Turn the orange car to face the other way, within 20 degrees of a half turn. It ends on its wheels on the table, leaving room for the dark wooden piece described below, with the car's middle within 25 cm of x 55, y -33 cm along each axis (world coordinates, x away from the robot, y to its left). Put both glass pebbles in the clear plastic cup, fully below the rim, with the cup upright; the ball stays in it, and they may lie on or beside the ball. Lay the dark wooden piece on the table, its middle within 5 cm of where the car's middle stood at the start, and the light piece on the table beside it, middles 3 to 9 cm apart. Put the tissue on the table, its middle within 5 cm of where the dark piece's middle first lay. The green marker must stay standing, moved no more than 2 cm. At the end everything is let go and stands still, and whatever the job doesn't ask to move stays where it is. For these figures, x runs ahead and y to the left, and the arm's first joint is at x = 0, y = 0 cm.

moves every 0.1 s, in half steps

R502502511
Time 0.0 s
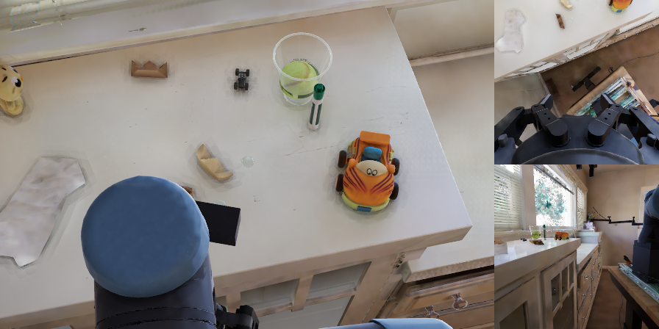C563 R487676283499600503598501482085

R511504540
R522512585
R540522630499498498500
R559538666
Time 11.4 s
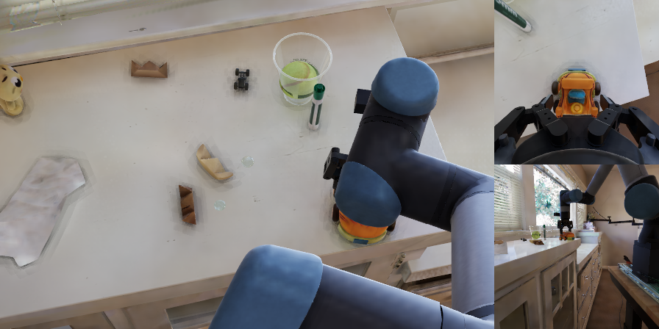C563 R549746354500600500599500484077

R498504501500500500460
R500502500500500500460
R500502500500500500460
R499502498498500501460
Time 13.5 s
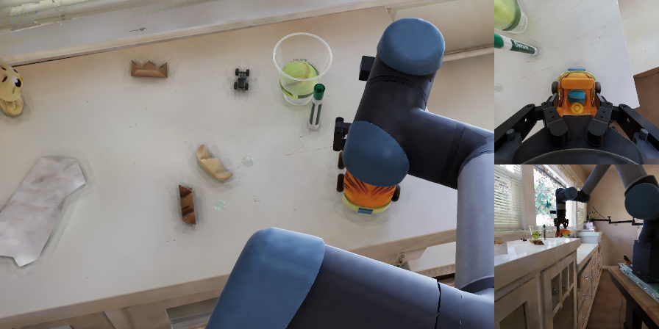C563 R551740365500600500599500484064

R500482516
R501490509
hold
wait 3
R504498510500504500490
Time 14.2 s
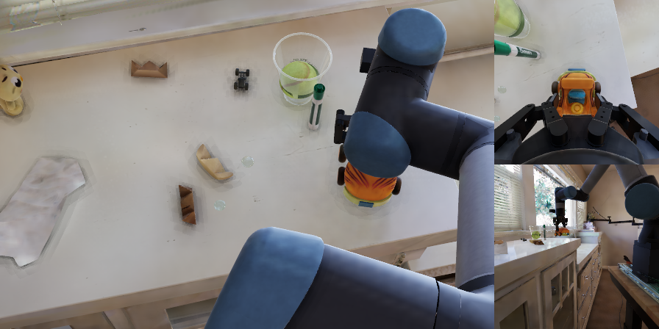C563 R551739366500600500599500484064

R511498529500516500490
R521496553500532500490
R528496577500546500490
R533498588500554500490
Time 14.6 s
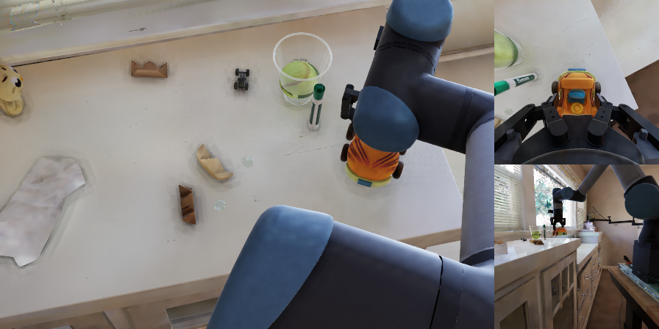C563 R555738376500600500593500464064

R534502590500556500490
R530502580500554500490
R525502564500544500490
R516502542500528500490
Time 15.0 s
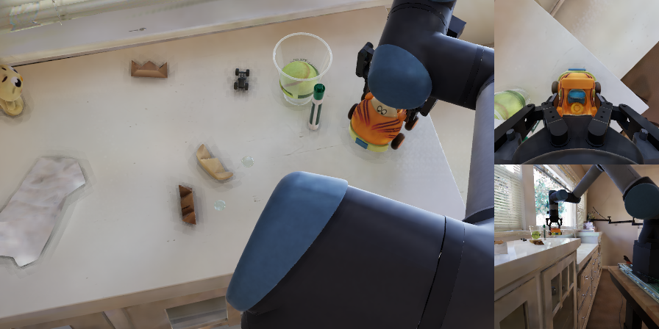C563 R560738390500600500578500437064

R509502518500512500490
R502502503
hold
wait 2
R500500500500542500490
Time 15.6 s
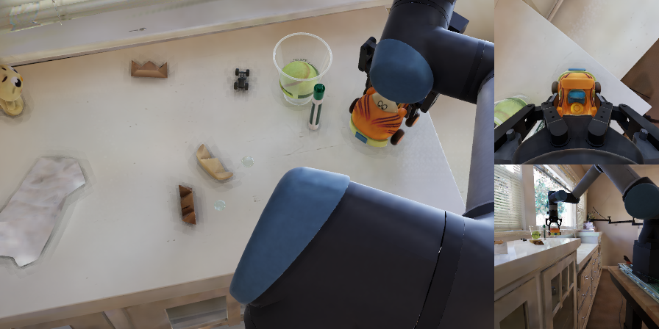C563 R560739391500600500574500433064

R500500500500586500490
R500500500500618500490
R500500500500616500490
R500500500500616500490
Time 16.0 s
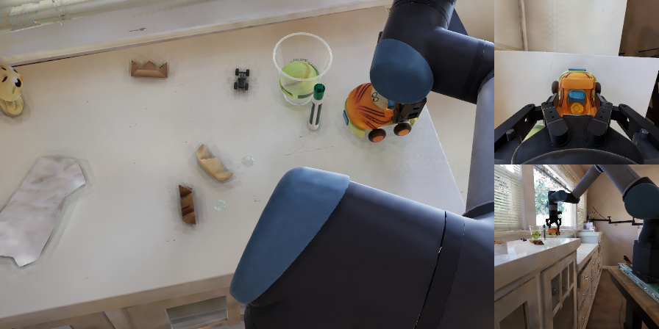C563 R560739391500600500516500401064

R500500500500616500490
R500500500500616500490
R500500500500614500490
R500500500500616500490
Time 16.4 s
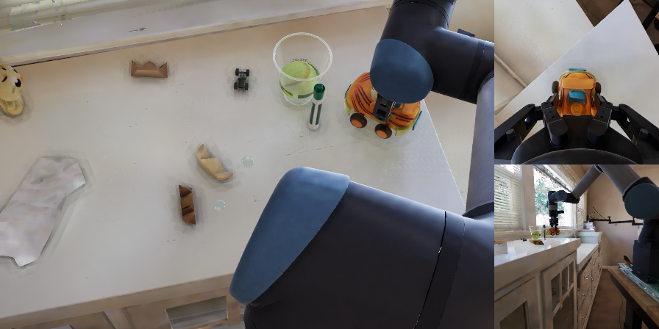C563 R560739392500600500446500416064

R500500500500616500490
R500500500500616500490
R500500500500614500490
R500500500500616500490
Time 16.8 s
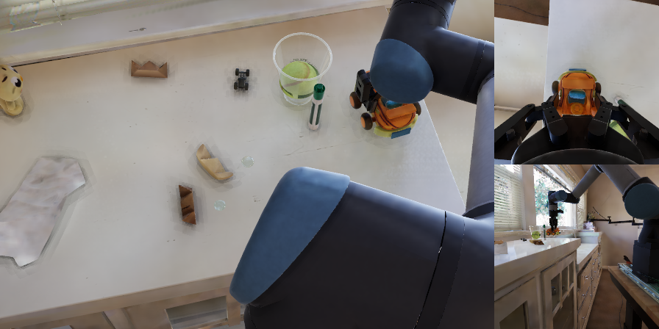C563 R560739392500600500403500475064

R500500500500616500490
R500512500500574500490
R500524500500530500490
R500534500
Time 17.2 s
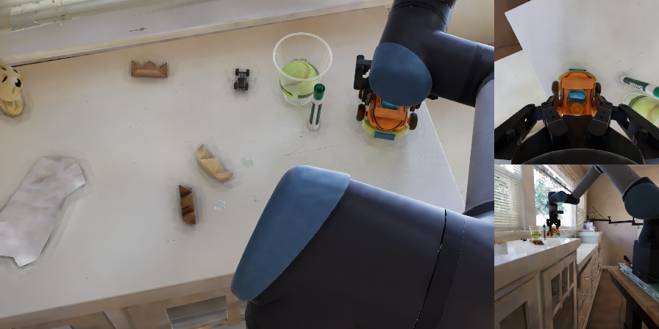C563 R560741392500600500401500516064

R502534499
R502524499
R500518500
R500514500
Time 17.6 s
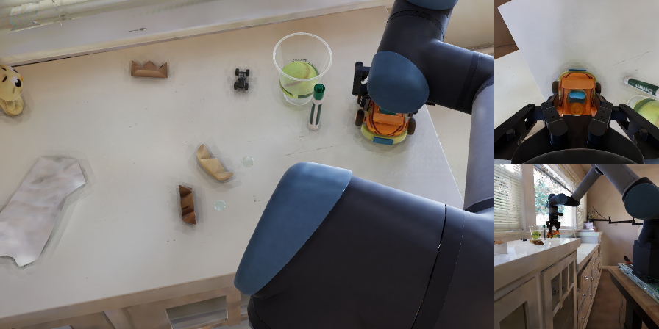C563 R560745392500600500401500515064

R499512498
R501506497
hold
hold
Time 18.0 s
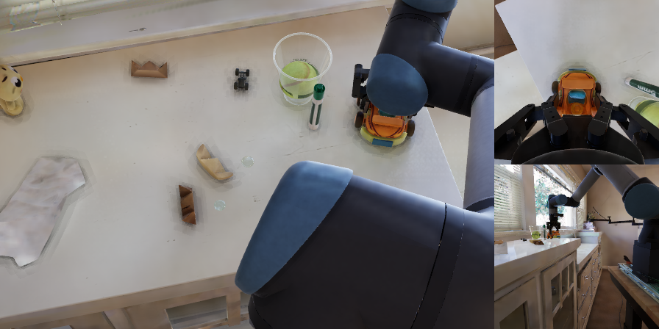C563 R560746392500600500401500515064

R500502500500500500522
R500500500500500500522
R500500500500500500522
R500498500500500500516
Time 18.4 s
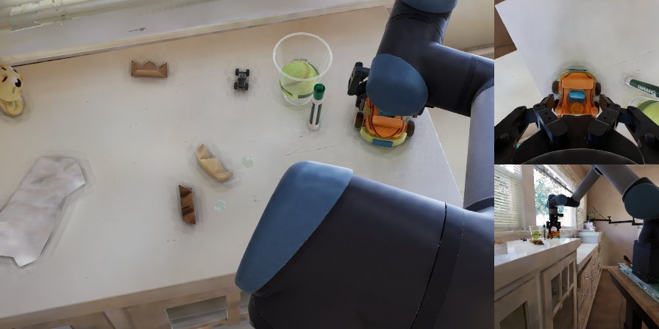C563 R560746392500600500401500515083

hold
hold
R500486500
R500474500
R500464500
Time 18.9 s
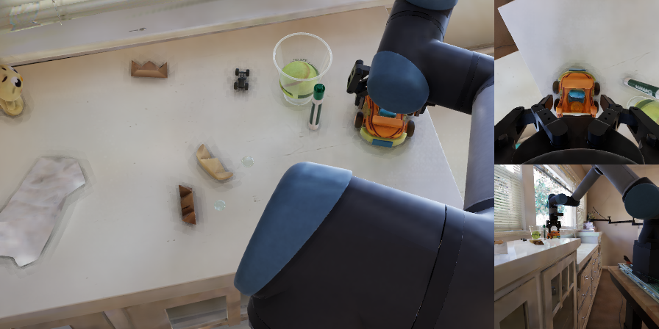C563 R560744391500600499401500515085

R501460502
R501460502
R502458503
R501460502
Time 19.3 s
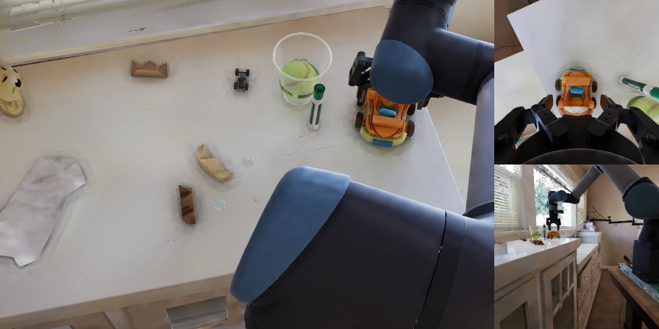C563 R560738391500600499401500515085

R502470503
R501482502
R502490503
R501492502
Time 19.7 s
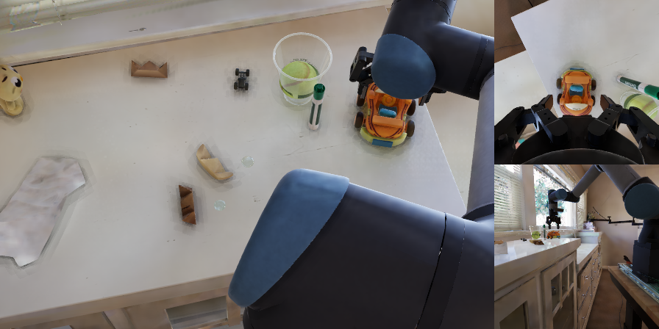C563 R560736391500600499401500515085

R501492502
R501492502
R501494502
R501496502
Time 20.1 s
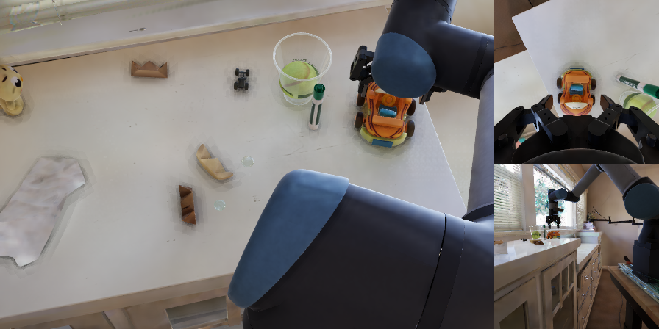C563 R560736392500600499401500515085

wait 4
R470460493500502500500
R413390473500506500500
R391364464500506500500
R425412473
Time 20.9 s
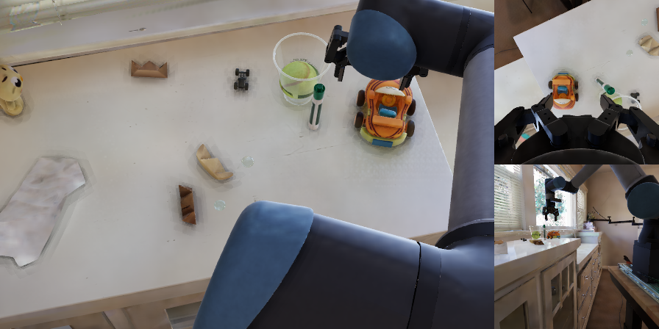C563 R548718388500600500402500518085

R475476490
R496504498
R496504498
R497504499
R497504499
R497504499
R497504499
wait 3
R473520498
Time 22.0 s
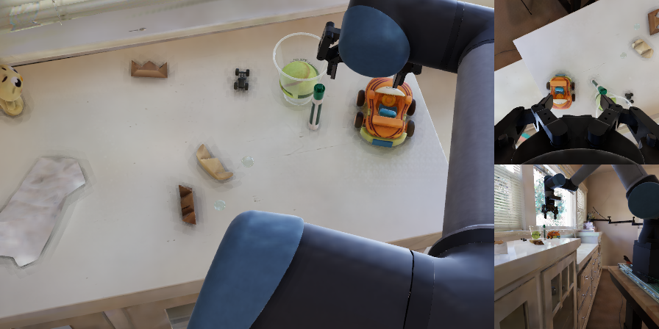C563 R545717387500600500402500518085

R406566485500506500500
R325618464500510500500
R280648435500512500500
R289638420500510500500
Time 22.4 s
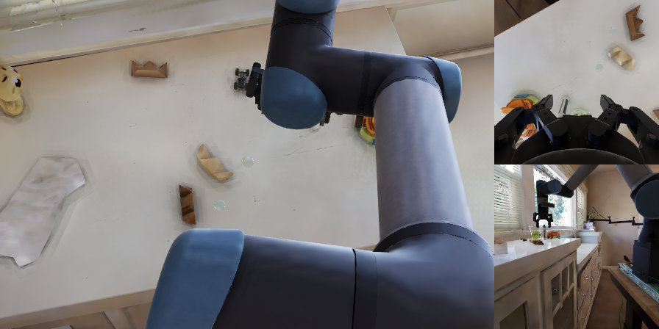C563 R516737379500600500403500524085

R354598430500508500500
R430546463
R484514489
hold
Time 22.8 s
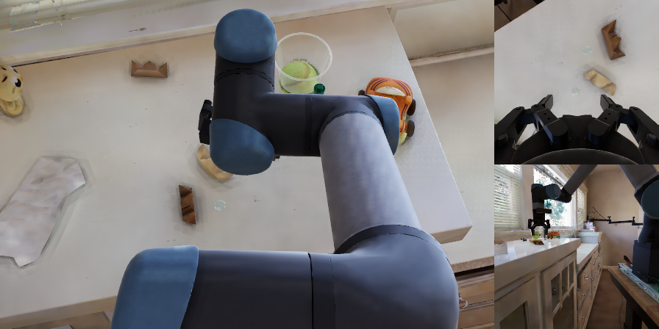C563 R502746372500600500403500526085

hold
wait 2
R501510502500500500465
R503520501500500500465
R503524501500500500466
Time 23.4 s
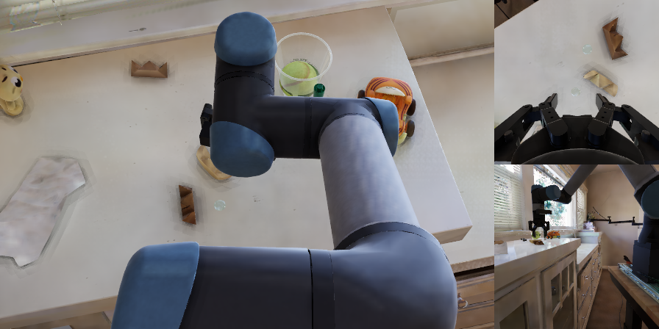C563 R502747373500600500403500526069

R502522499500500500481
R503520501500500500495
R502520499
R502514499
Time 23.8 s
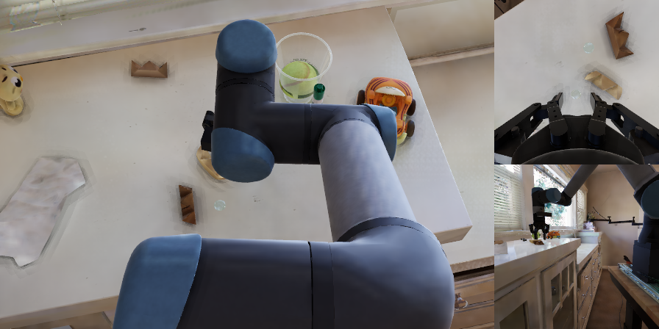C563 R502751373500600500404500526050

R502512499
R502512499
R502512499
R502506499
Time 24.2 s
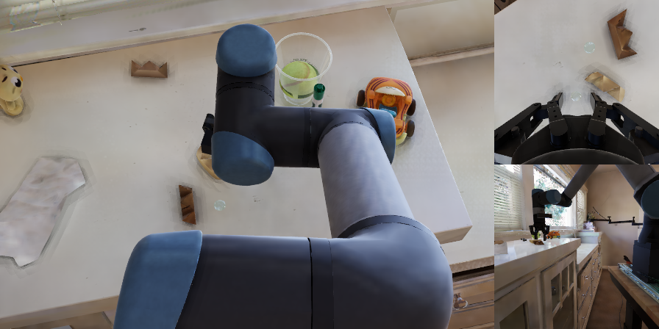C563 R502753373500600500404500526050

hold
hold
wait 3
R500500500500500500460
R500500500500500500460
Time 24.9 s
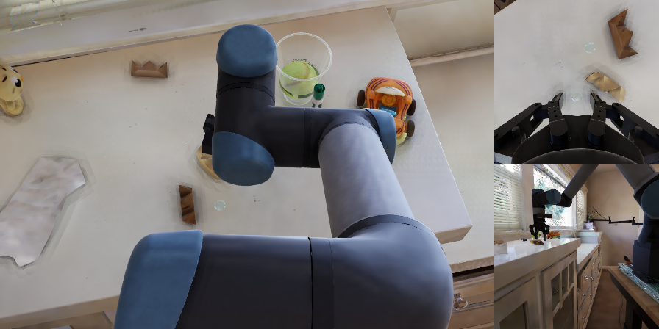C563 R502753372500600500404500526041

R500500500500500500460
R500500500500500500466
R500500500500500500480
R500500500500500500481
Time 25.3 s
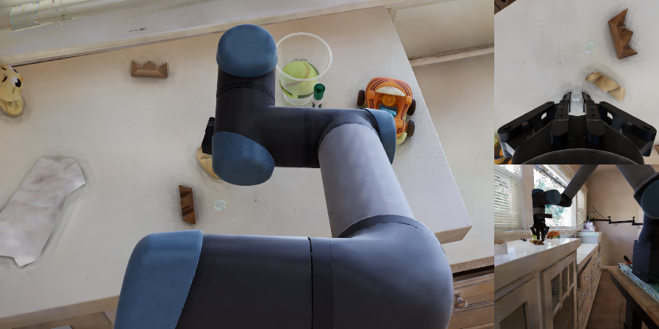C563 R502753372500600500404500526019

R500500500500500500481
R500500500500500500481
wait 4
R500488500
R500476500
R500466500
R501470502
R500480504
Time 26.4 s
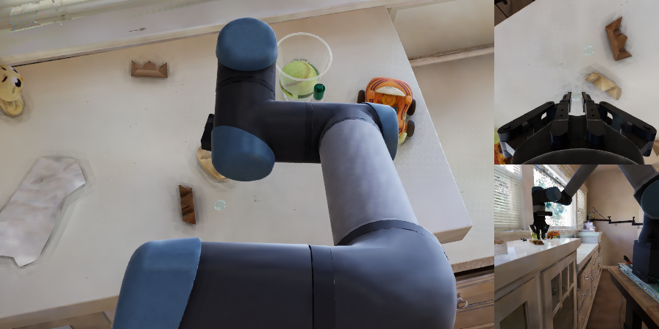C563 R502749372500600499404500526019

R500488504
R500490504
R500492504
R500492504
R500492504
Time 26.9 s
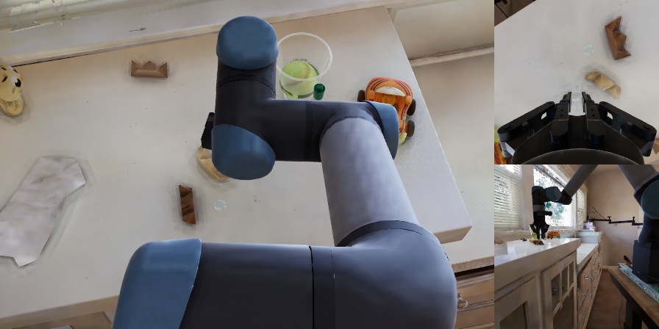C563 R503749372500600500404500526019

R499494503
R501494502
R501496502
hold
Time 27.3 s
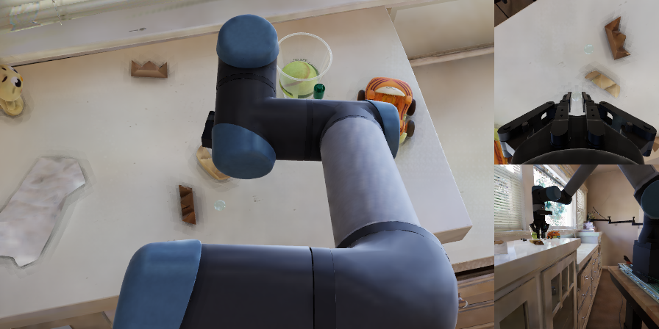C563 R503748372500600500404500526019

hold
hold
R505488511500494500490
R522458540500482500490
R543418574500466500490
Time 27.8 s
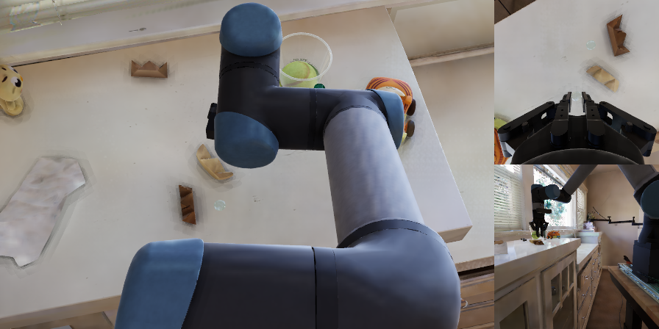C563 R505743377500600500402500520019

R562388593500452500490
R567376590497448499490
R563388572497454499490
R544424546498470501490
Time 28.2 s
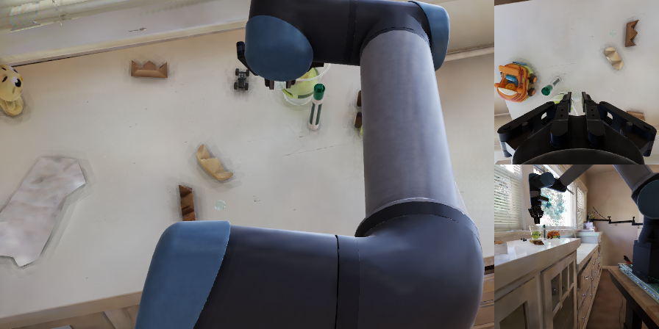C563 R516721392500600500400500490019

R523470519500486500490
R507498503
R502508499
R499508498
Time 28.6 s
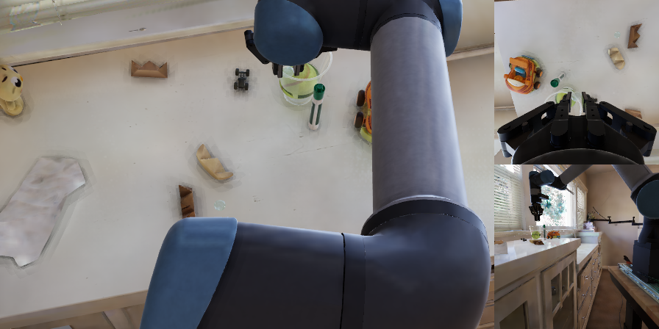C563 R518718393500600500401500486019

R499508498
R499508498
R500504500
hold
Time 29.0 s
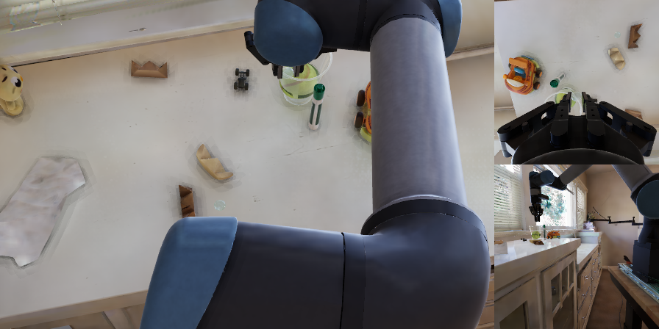C563 R518719393500600500401500486019

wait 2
R505506509
R513508518
R518510526
R521508527
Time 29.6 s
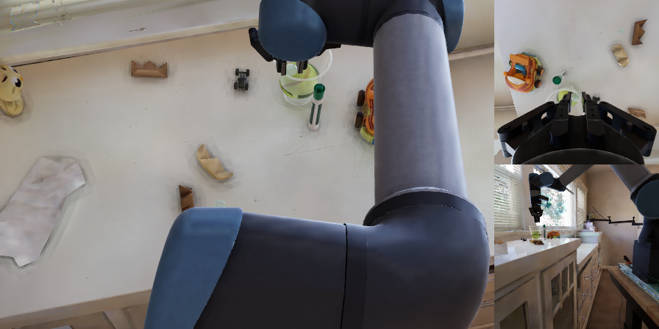C563 R520721396500600500401500487019

R520510525
R521512522
R518516522
R518520522
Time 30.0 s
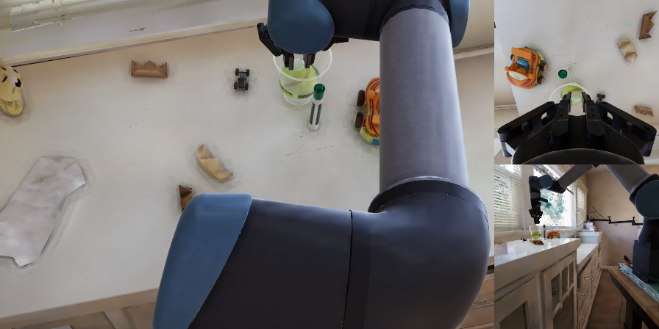C563 R523723400500600500401500487019

R516518518
R513520513
R511524510
R508530509
